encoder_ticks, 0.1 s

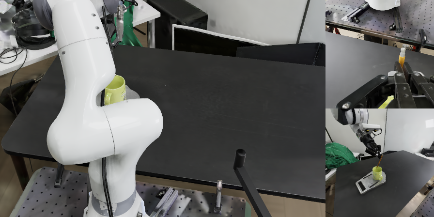R joints 34 44 -23 -73 11 61 -7, 464 153 256, -78 -23 -58, -28 96 0, 7. Camera -598 -236 1045, 72 13 -68, 18 -98 0
2430,2551,1785,1216,2170,2740,1963,7

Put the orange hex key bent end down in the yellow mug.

2427,2572,1788,1208,2176,2769,1958,0
